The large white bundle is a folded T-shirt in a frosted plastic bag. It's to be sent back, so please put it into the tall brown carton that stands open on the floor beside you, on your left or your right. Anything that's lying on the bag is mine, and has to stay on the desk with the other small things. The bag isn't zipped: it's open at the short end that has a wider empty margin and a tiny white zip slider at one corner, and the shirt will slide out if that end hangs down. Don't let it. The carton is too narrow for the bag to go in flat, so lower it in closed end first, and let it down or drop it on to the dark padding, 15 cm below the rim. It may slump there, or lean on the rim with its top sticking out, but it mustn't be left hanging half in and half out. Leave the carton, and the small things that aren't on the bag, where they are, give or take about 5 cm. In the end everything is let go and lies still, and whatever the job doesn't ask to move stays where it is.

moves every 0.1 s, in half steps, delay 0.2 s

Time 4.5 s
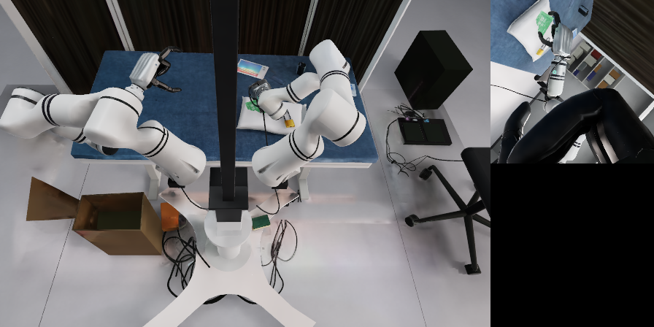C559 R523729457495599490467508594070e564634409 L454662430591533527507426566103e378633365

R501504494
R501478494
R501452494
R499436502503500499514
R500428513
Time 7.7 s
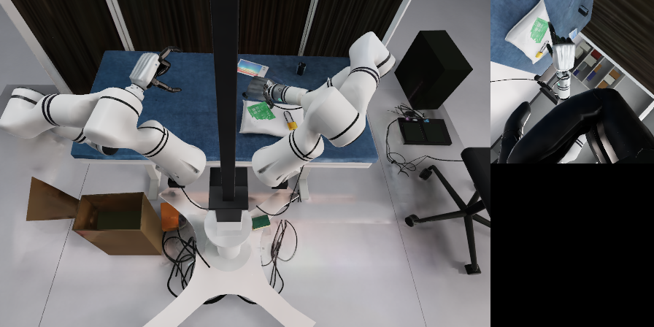C559 R522718453505600508410501544097e587622402 L454662430591533527507426566103e378633365

R513506500512462490500
R509504500511462492500
R506504501511462492500
R502504496510462494500
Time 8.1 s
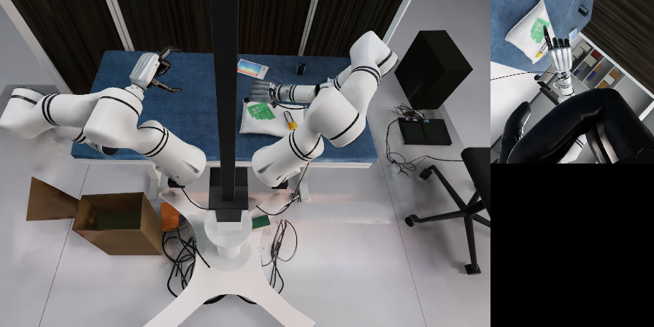C559 R524719452506599516402503519097e587621402 L454662430591533527507426566103e378633365

R502502496512460495500
R502504496512460495500
R502504496510462494500
R499504497507468495500
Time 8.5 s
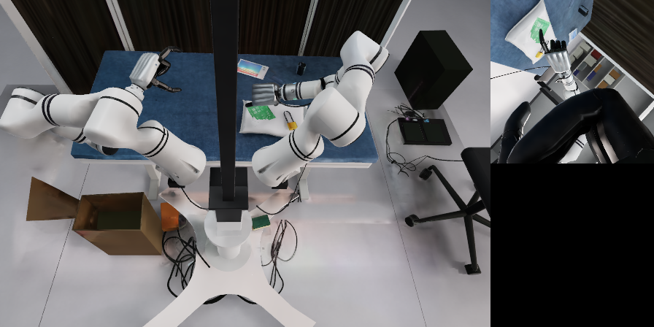C559 R525719451504597524400506492097e582622405 L454662430591533527507426566103e378633365

R499504497506474497500
R498504499504486497500
hold
hold
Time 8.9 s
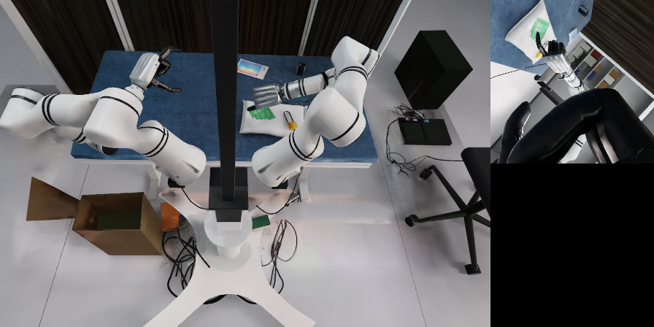C559 R525720451502596530404510473097e578626406 L454662430591533527507426566103e378633365

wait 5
R501518498
R501532498
R501534494
R500526496
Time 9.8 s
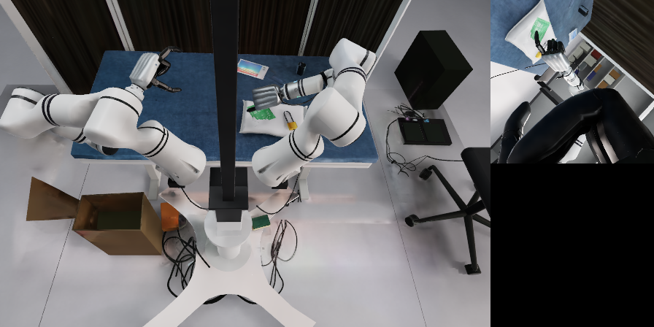C559 R525722451502595530405511472097e577628406 L454662430591533527507426566103e378633365

R500522496
R502520496
R502516496
R501516498
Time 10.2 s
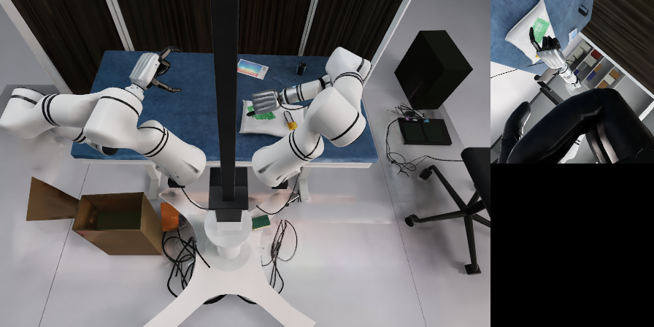C559 R525727450502595530405511472097e576633405 L454662430591533527507426566103e378633365

R501518498
R502520496
R505520496
R507518495
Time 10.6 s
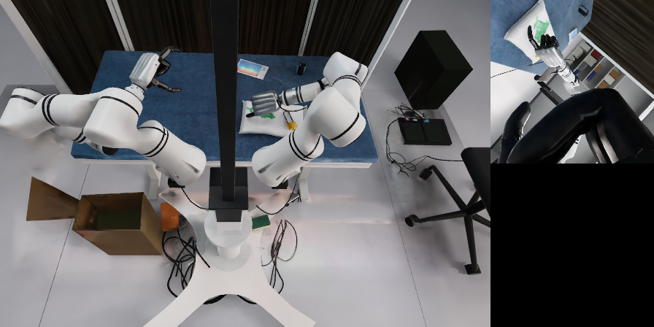C559 R524729451501595530405510472097e576637405 L454662430591533527507426566103e378633365

R507516495
R508516493497500496470
R508516493497500496470
R512516495498502495482
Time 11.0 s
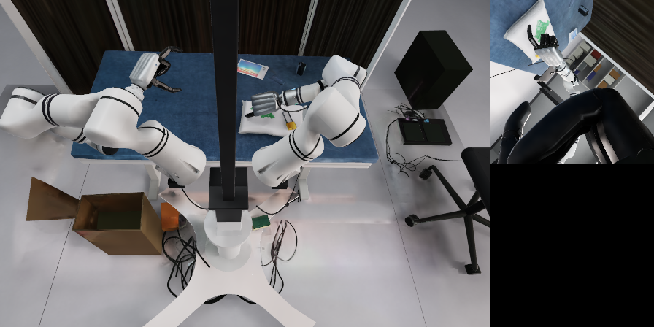C559 R524729451500595530404509472094e575638404 L454662430591533527507426566103e378633365

R515514497499502493500
R515514497499502493500
R515514497
R514514499
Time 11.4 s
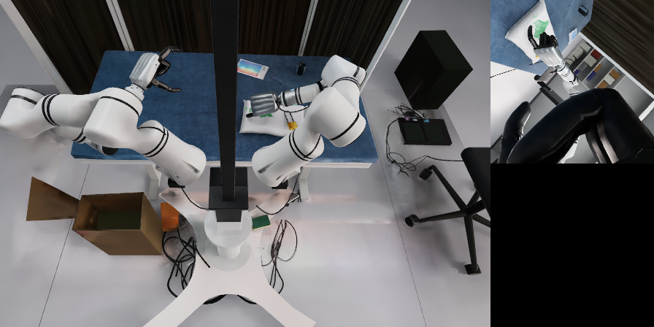C559 R523729450499595530404508472074e575638404 L454662430591533527507426566103e378633365

R514514499
R515514497
R515514497
R514512499
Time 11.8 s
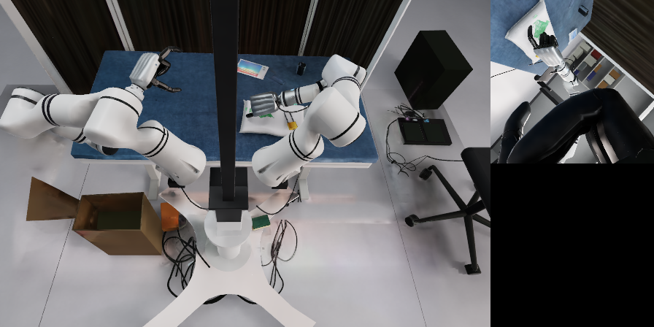C559 R523729450500596530404508472074e575638404 L454662430591533527507426566103e378633365

R514514499
R514514499
R515514497
R515514497
R514512499
R514514499
R514514499
R515514497
R514494499
R514476499499500493500
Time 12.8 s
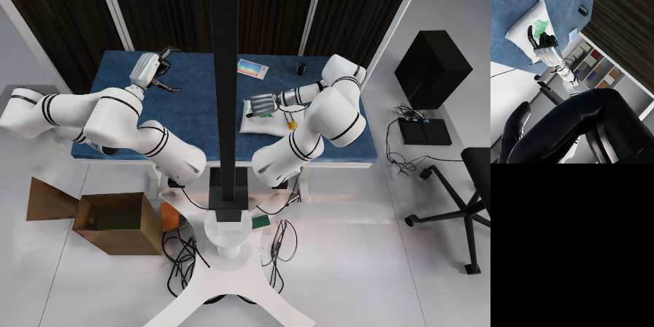C559 R523729450500596530404508472074e575637405 L454662430591533527507426566103e378633365

R512462499
R504452502
R501450503
R500452504501500498500
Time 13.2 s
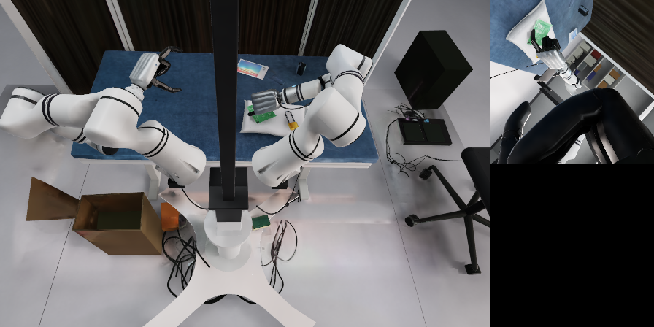C559 R525725449503596529405512472074e577630406 L454662430591533527507426566103e378633365

R503472504
R501488503
hold
hold
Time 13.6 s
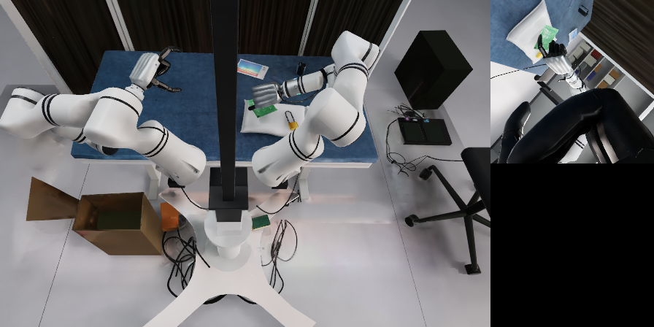C559 R525718450504596529405512472074e577622407 L454662430591533527507426566103e378633365

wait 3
R508500511500512500493
R515500519499522502493
R524500527499532502494
R529500531499536502495
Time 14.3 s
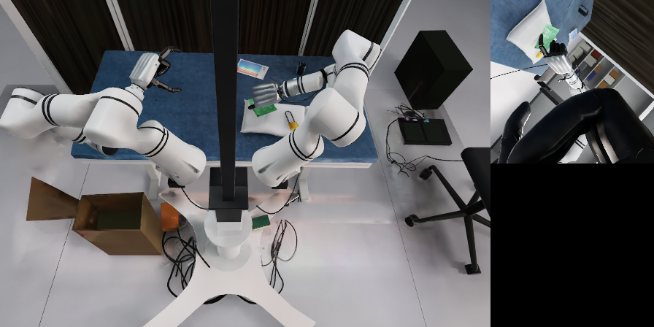C559 R525718451505595529404512477073e578621406 L454662430591533527507426566103e378633365

R528500533497540501495
R528502533497540501505
R527502530499538502500
R530502529499538502500
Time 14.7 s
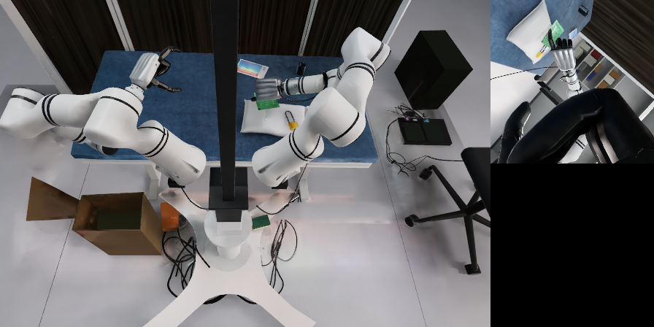C559 R530717458512596527401511502073e583619404 L454662430591533527507426566103e378633365

R528502528496540503500
R527502530496540503500
R525502529496540503500
R523504528498540504500
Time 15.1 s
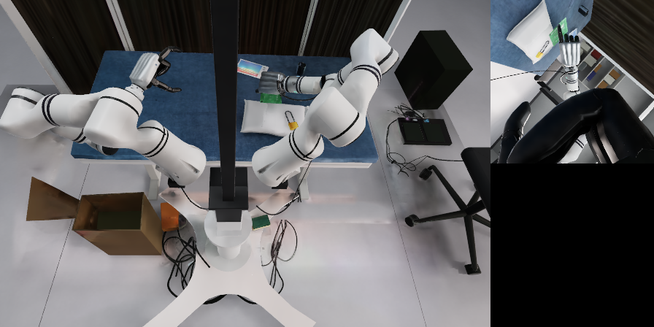C559 R536717466518595524405511529073e587620402 L454662430591533527507426566103e378633365

R521506525497538505500
R519508524494538506500
R520504526495538504500
R515500531497538505500
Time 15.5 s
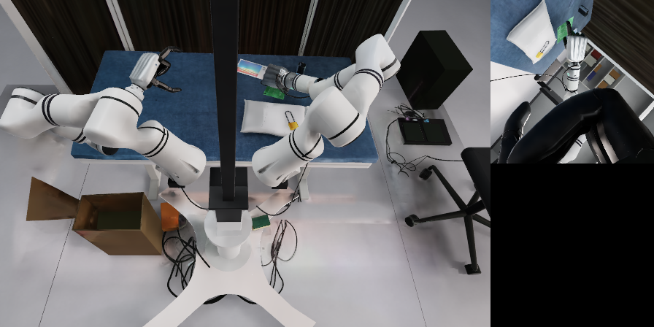C559 R542717473523596518416510554073e589623400 L454662430591533527507426566103e378633365

R518502530500538504500
R521502534501538503500
R522512535499536502500
R521518536500536500500
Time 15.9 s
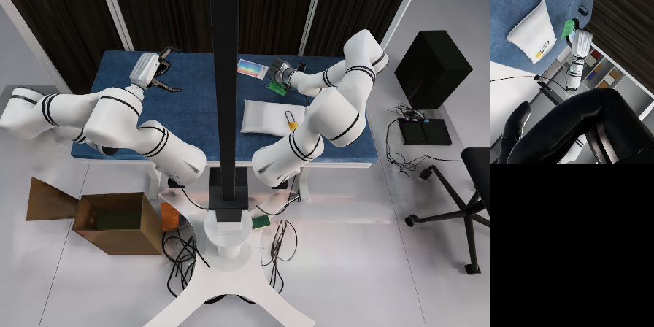C559 R547717479525596510434509575073e582623405 L454662430591533527507426566103e378633365

R519538533500530500500
R513546527502520501500
R510540515499512502500
R509534509499510502500
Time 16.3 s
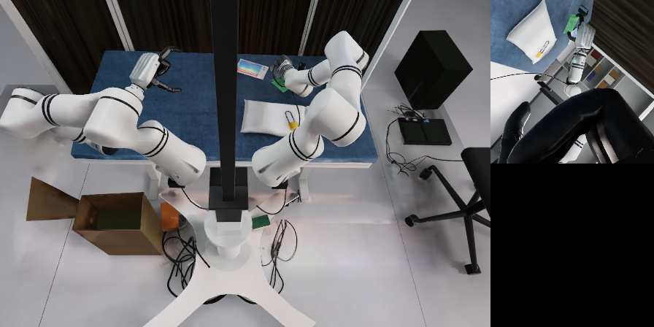C559 R552722486526597505453508588073e572627408 L454662430591533527507426566103e378633365

R510532510500508500500
R508532506498506499500
R507528504498506499500
R505516503
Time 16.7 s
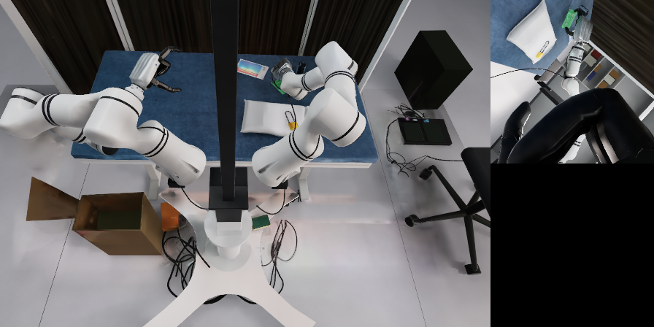C559 R553728489526597503459508591073e568634408 L454662430591533527507426566103e378633365

R501514498
R501514498
R501518498
R503520499
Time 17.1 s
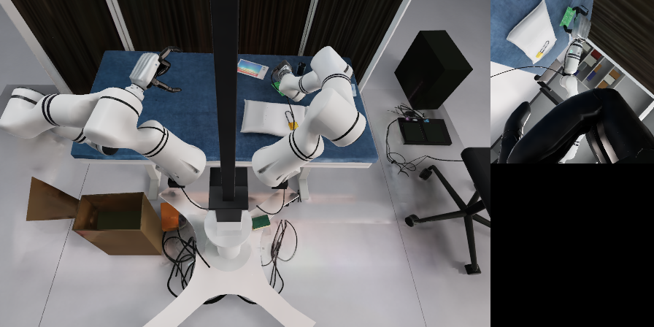C559 R554731490526597502460509591073e566637407 L454662430591533527507426566103e378633365

R504520497
R504514497
R502508496
hold
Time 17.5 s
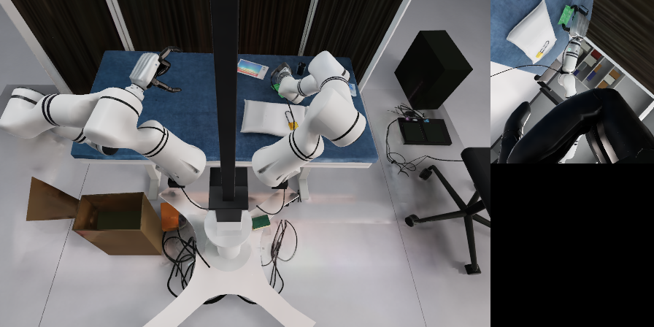C559 R554734490526597502460509591073e565640407 L454662430591533527507426566103e378633365

hold
hold
hold
hold
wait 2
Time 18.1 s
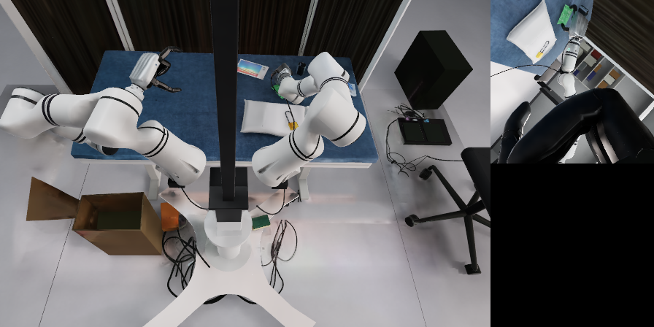C559 R554735490526597502461509591073e565641406 L454662430591533527507426566103e378633365

R502500501500502500524
R502500501500502500524
R499498502500500500513
hold
hold
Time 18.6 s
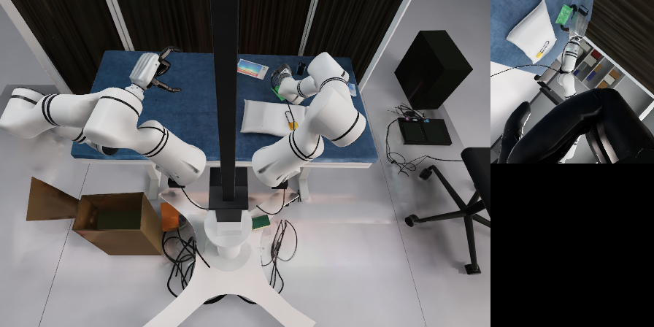C559 R555735490526597501461509592085e565641406 L454662430591533527507426566103e378633365

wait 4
R500470496
R500440491
R504406488502496501477
R506394480502492501477
